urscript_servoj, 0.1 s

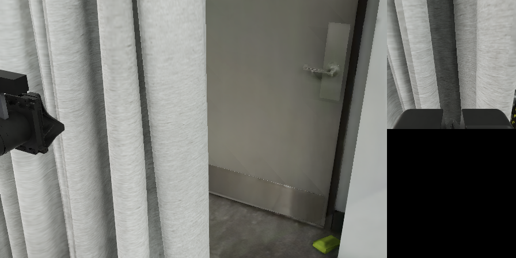R joints 25 70 41 30 11 1, 390 144 277, 97 23 2, 23 -97 -2, 0. Camera -36 -528 624, 70 58 -42, 64 -77 0
servoj([0.4319, 1.2253, 0.7175, 0.5250, 0.2001, 0.0145])
rq_move(255)

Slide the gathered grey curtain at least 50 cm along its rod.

servoj([0.4386, 1.2590, 0.6853, 0.5452, 0.2240, 0.0035])
